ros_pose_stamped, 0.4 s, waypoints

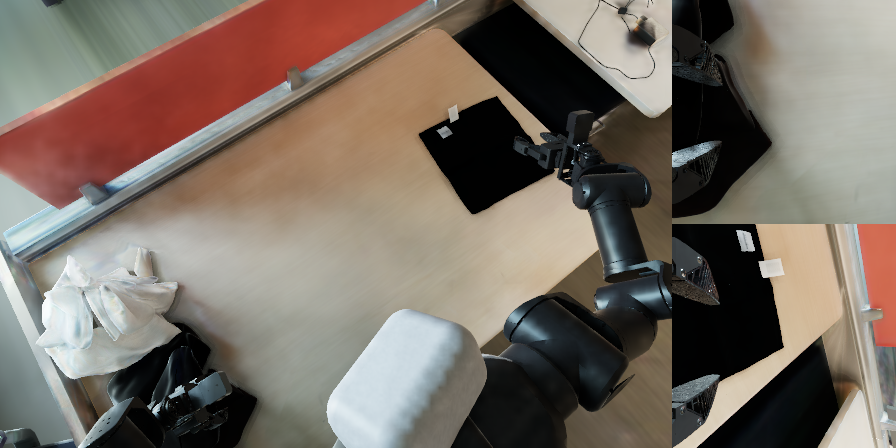R 364 -781 119, 72 -34 -61, -43 -90 0, 71. L 286 298 77, -3 -26 -97, -99 11 0, 56. Camera 160 47 1130, 29 -20 -94, -58 -81 0
right_pose: {position: {x: 0.3642, y: -0.7805, z: 0.1194}, orientation: {x: 0.874, y: -0.200, z: 0.432, w: 0.097}}
right_gripper: {position: 0.0707}
left_pose: {position: {x: 0.2858, y: 0.2976, z: 0.0767}, orientation: {x: 0.663, y: -0.737, z: 0.087, w: 0.098}}
left_gripper: {position: 0.0564}

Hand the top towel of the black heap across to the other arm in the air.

right_pose: {position: {x: 0.3643, y: -0.7806, z: 0.1195}, orientation: {x: 0.874, y: -0.200, z: 0.432, w: 0.098}}
right_gripper: {position: 0.0716}
left_pose: {position: {x: 0.2893, y: 0.3162, z: 0.0772}, orientation: {x: 0.664, y: -0.736, z: 0.086, w: 0.097}}
left_gripper: {position: 0.0559}
